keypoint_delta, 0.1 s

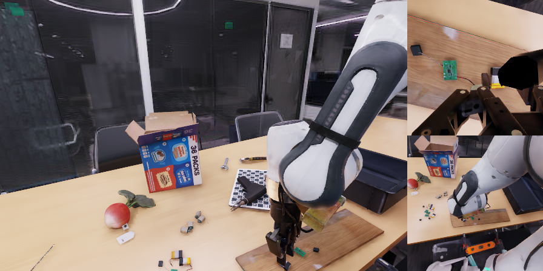R 200 461 382, 6 99 -14, -76 -5 -65, 40. Camera 506, -1 32 95, 100 2 0

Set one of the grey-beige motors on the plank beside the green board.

R469466515502501509503500495
